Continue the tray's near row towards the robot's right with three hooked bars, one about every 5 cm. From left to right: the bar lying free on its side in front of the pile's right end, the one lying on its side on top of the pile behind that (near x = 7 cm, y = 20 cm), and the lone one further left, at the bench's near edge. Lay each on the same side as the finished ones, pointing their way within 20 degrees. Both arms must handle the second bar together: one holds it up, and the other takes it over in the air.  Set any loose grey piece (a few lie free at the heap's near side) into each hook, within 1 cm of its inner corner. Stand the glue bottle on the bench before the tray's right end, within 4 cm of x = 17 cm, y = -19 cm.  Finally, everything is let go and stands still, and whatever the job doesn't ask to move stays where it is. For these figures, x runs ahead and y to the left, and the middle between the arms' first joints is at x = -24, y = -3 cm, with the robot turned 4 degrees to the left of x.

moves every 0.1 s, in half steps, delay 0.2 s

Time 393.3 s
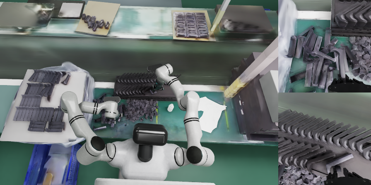C563 R537772399494599516595501531025e566695339 L467789354498596526600501502013e419692336

R543508510
R524522506
R508530503
R502528499
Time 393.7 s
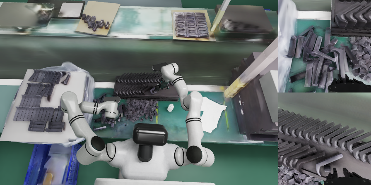C563 R545773401495599516595500530025e569695339 L467789354498596526600501502013e419692336

R492518497
R488512495
R483510496
R490506498
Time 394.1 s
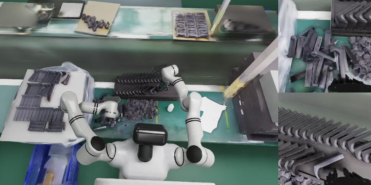C563 R545777401494599516595501530025e569697339 L467789354498596526600501502013e419692336

R492502499
R489500499
R485500498
R487500498
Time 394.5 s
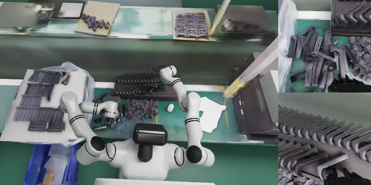C563 R542778400494599516595501530025e567698339 L467789354498596526600501502013e419692336

R494500500
hold
hold
hold
